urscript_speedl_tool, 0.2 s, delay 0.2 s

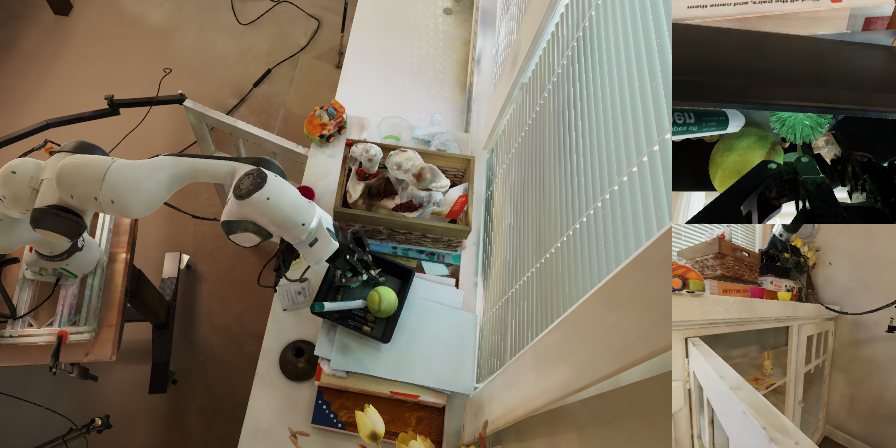R 78 992 393, 65 74 -18, 27 -1 96, 20. Camera 1150, 0 89 45, 100 -1 0

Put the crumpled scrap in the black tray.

speedl(in_tool([-0.001, -0.001, 0.002, 0.00, 0.00, 0.00]), a=5)
rq_move(255)
